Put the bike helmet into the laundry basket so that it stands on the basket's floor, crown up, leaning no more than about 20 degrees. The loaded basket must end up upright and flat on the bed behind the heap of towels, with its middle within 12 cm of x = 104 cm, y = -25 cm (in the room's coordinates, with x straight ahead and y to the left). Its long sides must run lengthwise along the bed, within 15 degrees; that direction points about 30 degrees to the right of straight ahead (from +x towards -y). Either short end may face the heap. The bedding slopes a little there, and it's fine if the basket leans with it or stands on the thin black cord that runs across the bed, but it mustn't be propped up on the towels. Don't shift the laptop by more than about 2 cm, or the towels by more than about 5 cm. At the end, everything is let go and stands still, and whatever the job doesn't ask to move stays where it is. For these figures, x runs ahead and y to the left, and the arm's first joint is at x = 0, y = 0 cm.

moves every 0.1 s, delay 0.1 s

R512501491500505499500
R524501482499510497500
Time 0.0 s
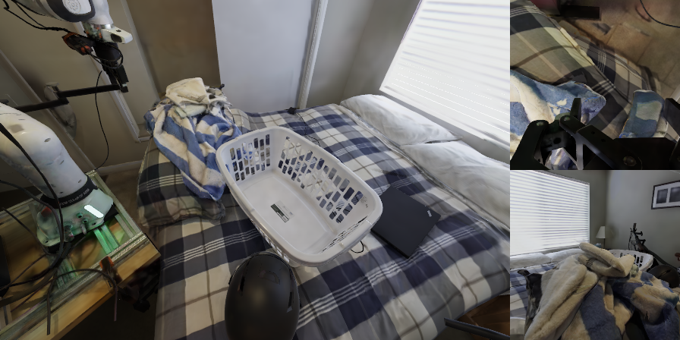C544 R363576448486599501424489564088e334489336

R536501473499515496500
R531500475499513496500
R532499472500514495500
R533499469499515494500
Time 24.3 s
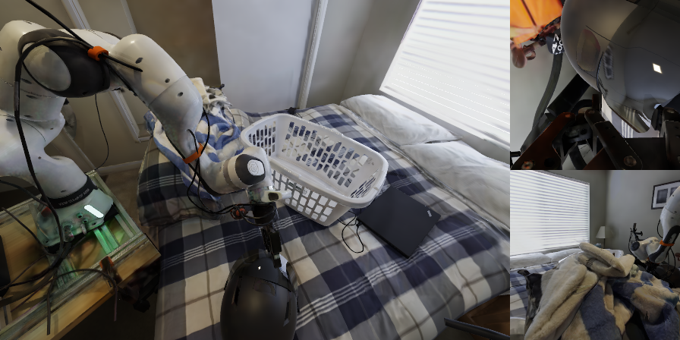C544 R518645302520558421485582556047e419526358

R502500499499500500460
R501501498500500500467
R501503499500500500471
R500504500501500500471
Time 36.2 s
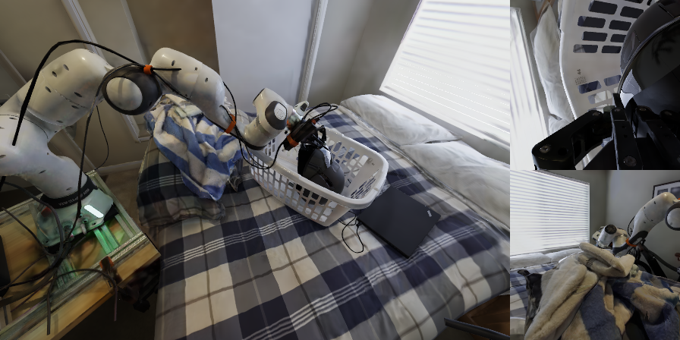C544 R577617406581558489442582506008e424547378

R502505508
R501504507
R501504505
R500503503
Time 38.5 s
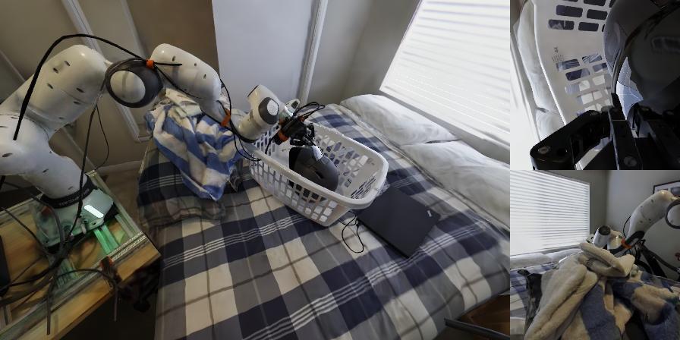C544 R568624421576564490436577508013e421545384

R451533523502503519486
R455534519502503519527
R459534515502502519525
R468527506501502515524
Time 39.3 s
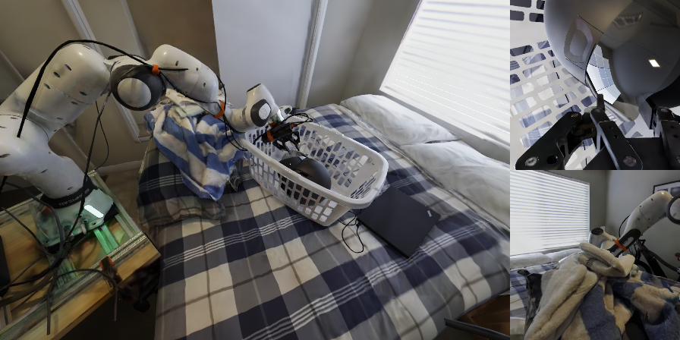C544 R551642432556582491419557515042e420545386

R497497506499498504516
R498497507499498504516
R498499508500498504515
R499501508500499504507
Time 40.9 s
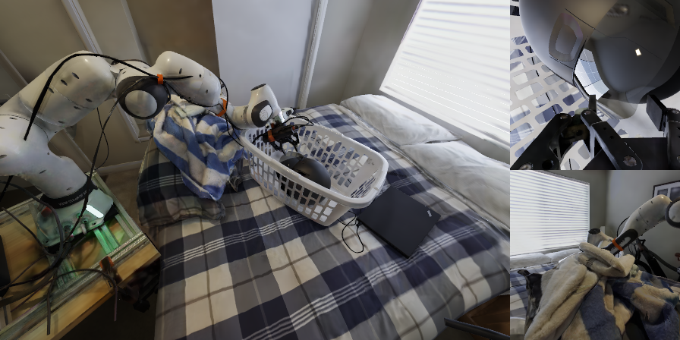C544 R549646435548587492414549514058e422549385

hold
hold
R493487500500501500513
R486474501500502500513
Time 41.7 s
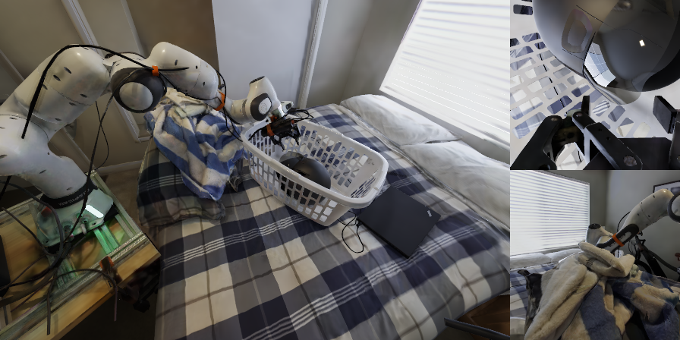C544 R548637437550586493416550519071e420543385

R480461478506524496500
R482464476507526495500
R484465475508528495500
R484465475509528495500
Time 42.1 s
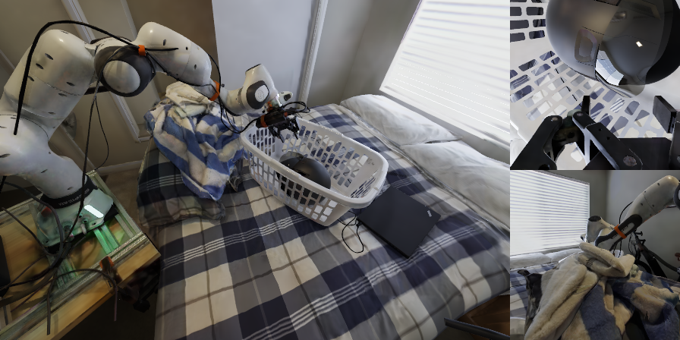C544 R546626434552585489424552539070e416534385

R485464476509528495500
R485463476509528495500
R486463477509528494500
R486463477509528494500
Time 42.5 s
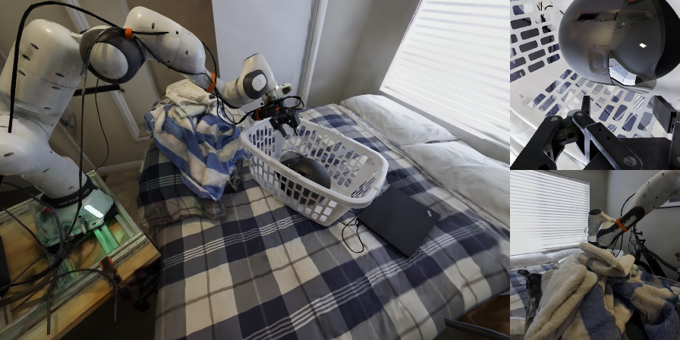C544 R545616430552584483439551561070e412527386

R486464477509528494500
R486465477510528494500
R485470475510528494500
R483474473510528494500
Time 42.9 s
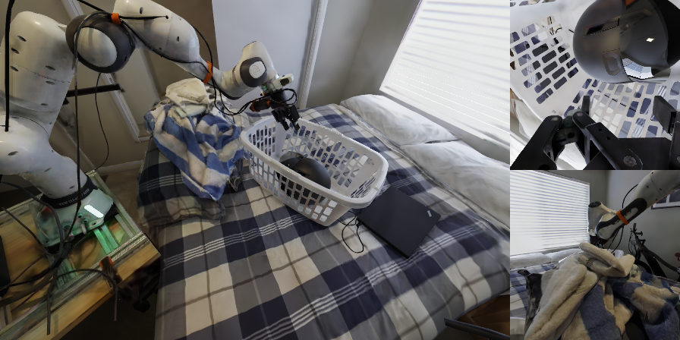C544 R544607426552582477460547579070e409523386

R480482469510528494500
R477488466510528494500
R474494463510529494500
R472497461510529494500
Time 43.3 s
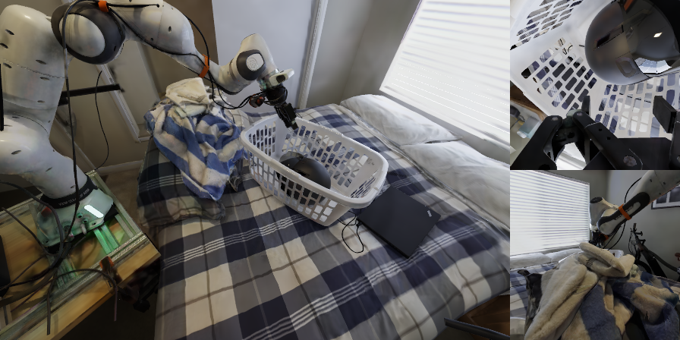C544 R541602419550582472485540590070e406518386

R470499461510528494500
R469499461510528494500
R468499461510528494500
R468498461510528494500
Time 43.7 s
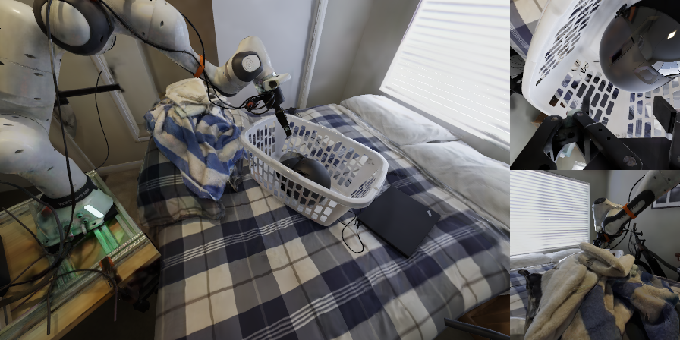C544 R537603410547582466511532594070e402514385

R468498461511528494500
R468498461511528494500
R469498463510526494500
R471498467509524495500
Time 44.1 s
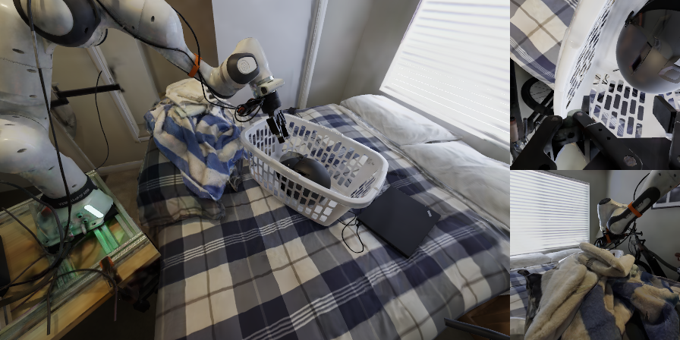C544 R531604400542582462537523590070e399510383

R474498472508521495500
R478497480506515497500
R480497482505512497500
R482497484505511497500
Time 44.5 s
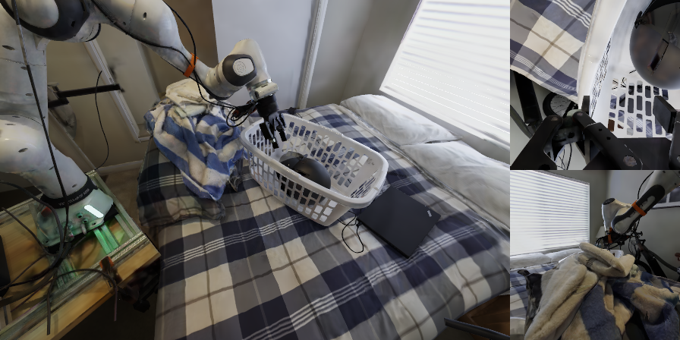C544 R527604393539583460552516584070e397508382

R482497484505511497500
R483497485505511497500
R484497485505510497500
R484497486504510497500
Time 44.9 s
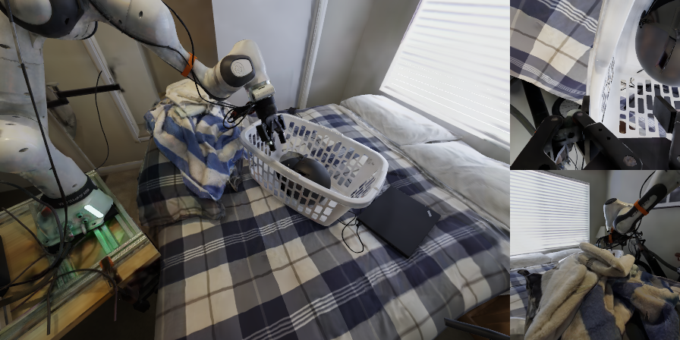C544 R525605390537584460559512580070e396507381

R485496487504509497500
R486496490503507498500
R488496492503505498500
R489496493503504499500
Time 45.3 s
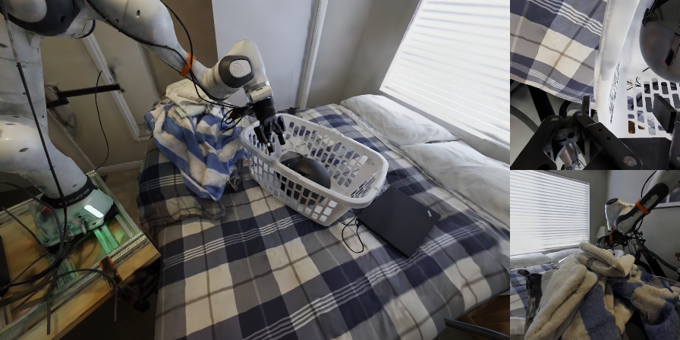C544 R524605388536584459563510577070e395506380

R490496494502504499500
R490496494502504499500
R490496494502503499500
R491496495502503499500
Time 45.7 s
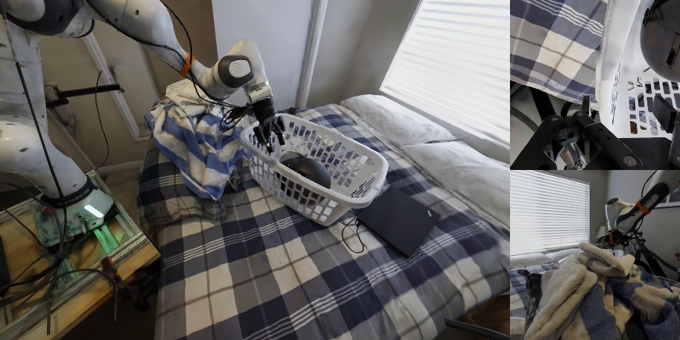C544 R523605388536584459565509576070e395505380

R493497496
R496498499
hold
R502501501
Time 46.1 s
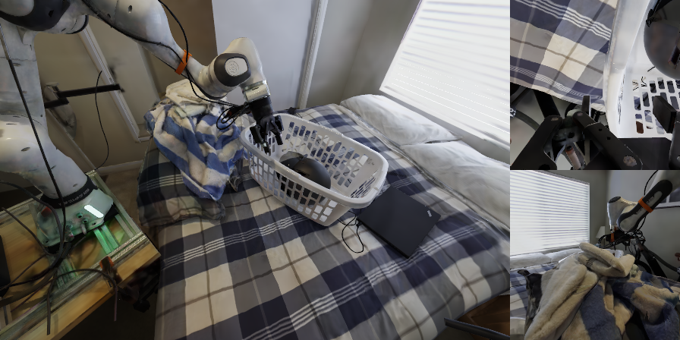C544 R520604387535585460567508574070e393503379

R503501501
R504501501
R504501501
R503501500
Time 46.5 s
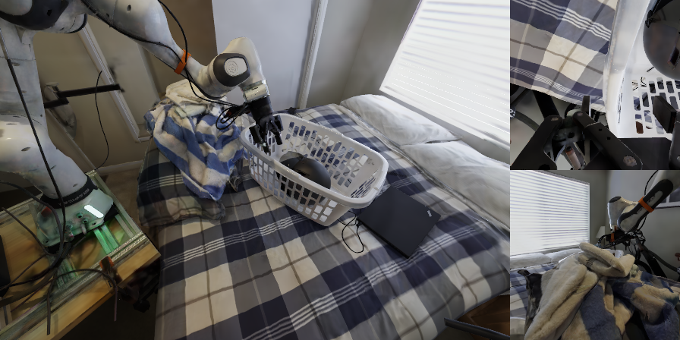C544 R520604387535585460567507574070e393503379

R503501500
R503501500
R503501500
R502501500
R504516495500499500500
R506530491500498500500
R505532490
R504536490500498501491
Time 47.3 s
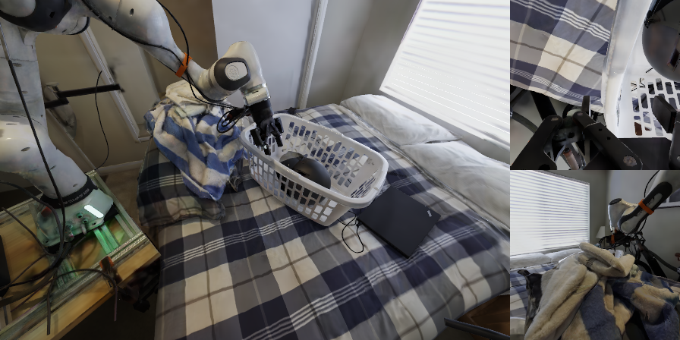C544 R521607386536585461566507575070e394504379

R503536492501498501491
R502536496501498500494
R501537497
R500526499500500500460
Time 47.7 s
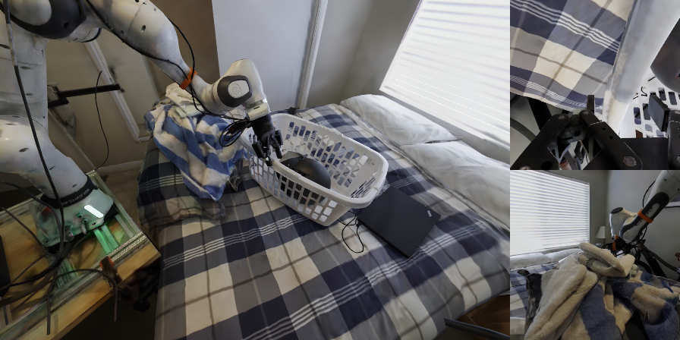C544 R522618384536585462564507576061e397508381

R500515499500500500460
R501505500500500500460
R501499499500500500460
R501498499500500500460
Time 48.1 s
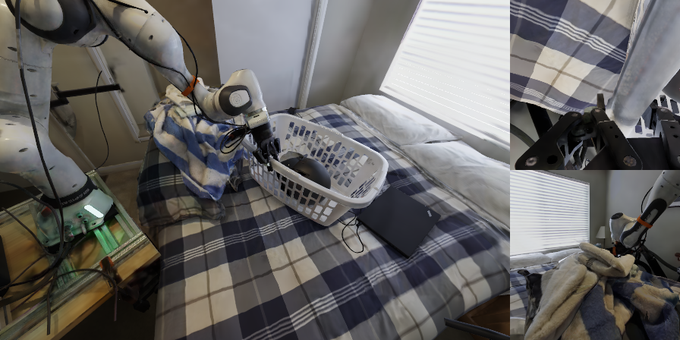C544 R522624384536585462564507576038e399510382

R501498499500501500467
R501498499500501500467
R501498499500500500467
R500498498
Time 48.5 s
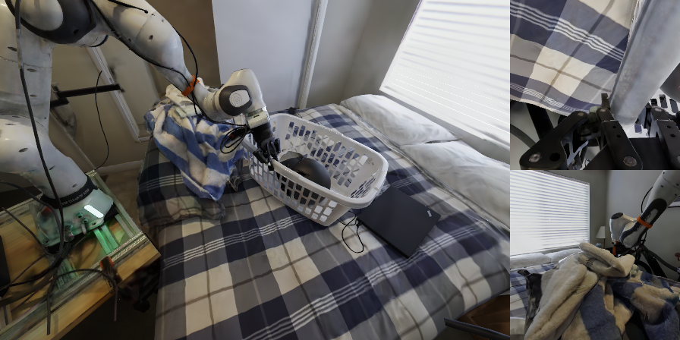C544 R522624384536585462564506576033e399510382

R500498498
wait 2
R504494501501499498490
R507490504503497496490
R515489509504494495490
R522488514504491493490
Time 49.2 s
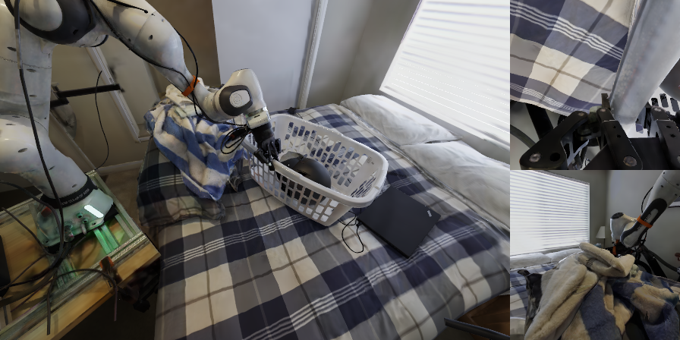C544 R523623383537585463564505576032e400510382

R531490522504487493490
R539491530503483492490
R546494538503480492490
R550498545503478491490
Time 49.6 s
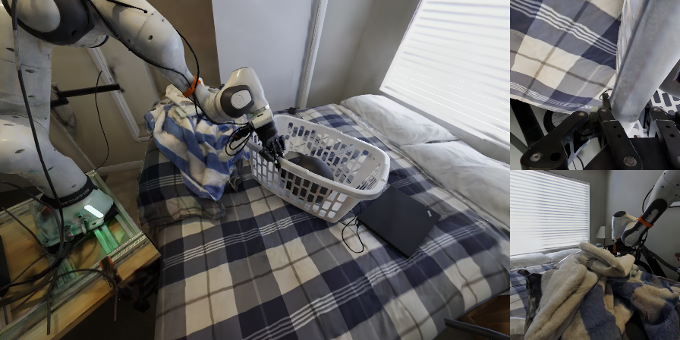C544 R529620385544584469558499581031e401511380

R544502545502480492490
R543503550503480492490
R543502553503480492490
R539501551503481493490
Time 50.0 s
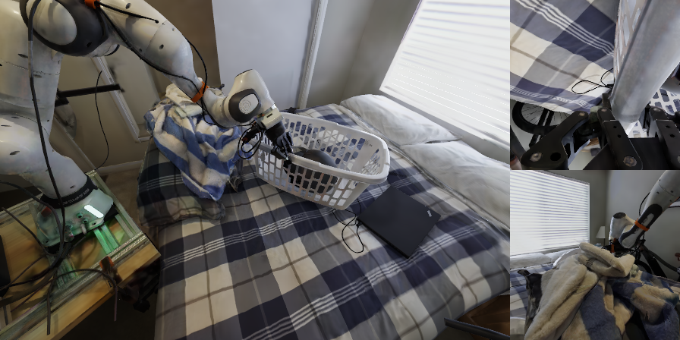C544 R540620392553582478545495589031e406516380

R539501554504481493490
R539502557504480492490
R535502554504482493490
R534502558505481492490
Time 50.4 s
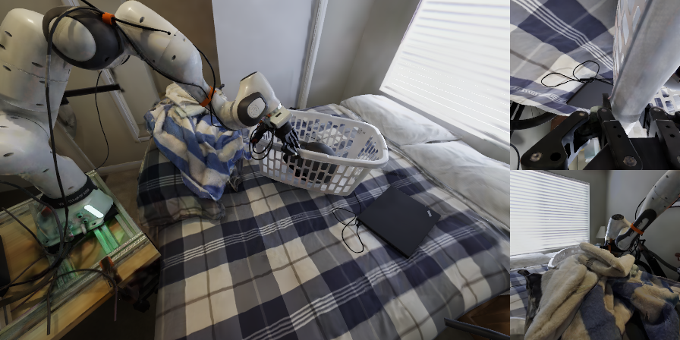C544 R549621401559580488532491595031e411522379

R534503561506480492490
R530502557506482493490
R529502560506481493490
R529501562506481493490
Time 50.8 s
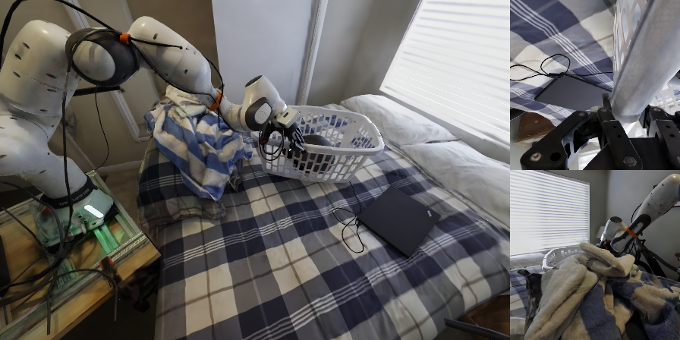C544 R557622411564577499517487598031e417529377

R526500559506483493490
R525501562507483492490
R524502565508482492490
R520502562508483493490
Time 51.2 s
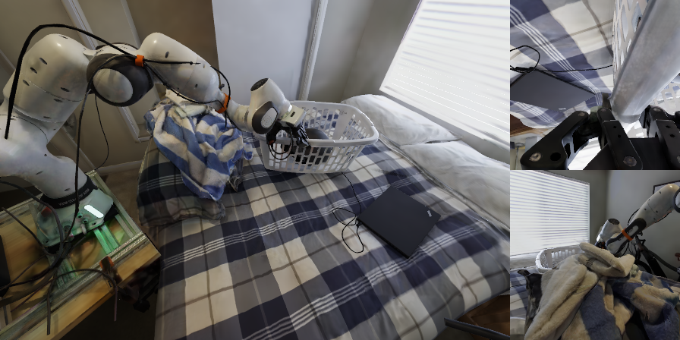C544 R563622422565575511503483599031e421537375

R518503562508483493490
R516502559508485493490
R514501556507486493490
R511501547506490494490
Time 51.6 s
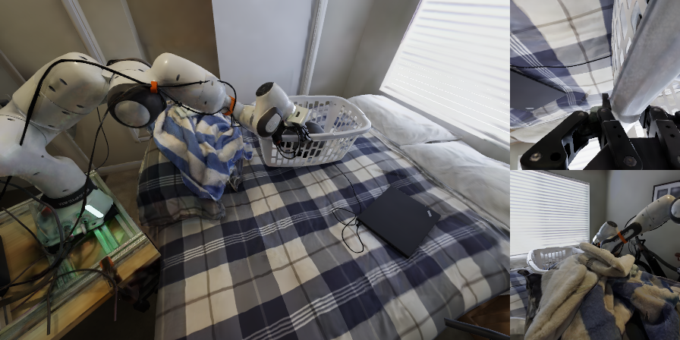C544 R568623434565572524488479597031e425548374

R508501543506491495490
R505502539505492496490
R503502538505492497490
R501502536504493498490
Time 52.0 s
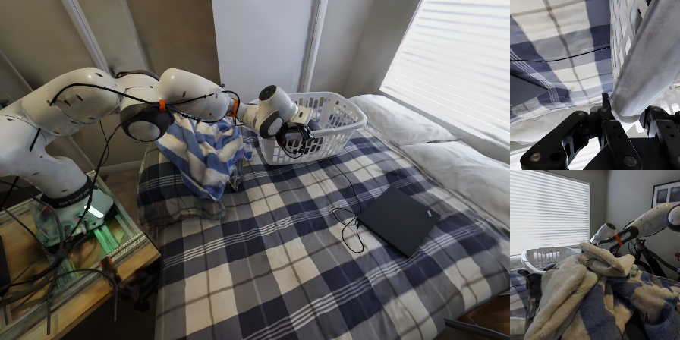C544 R571623440566569531480476595031e427557374

R499502535504494498490
R498502535504494498490
R497503535504494498490
R497503535504494498490
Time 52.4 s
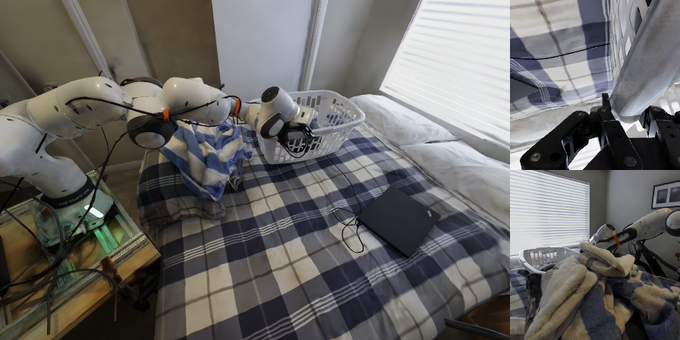C544 R572624443565567535476475594031e427562375

R496503532503495498490
R495503530503496499490
R494502528502497499490
R492502528502497499490
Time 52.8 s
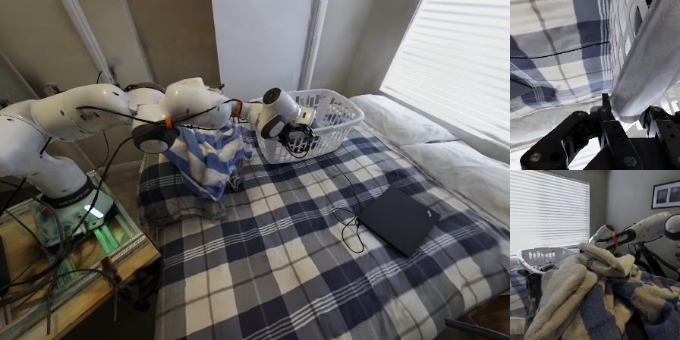C544 R573624445565567537474474593031e427567376

R492501528502497499490
R491502528502497499490
R491502526502497499490
R493502519
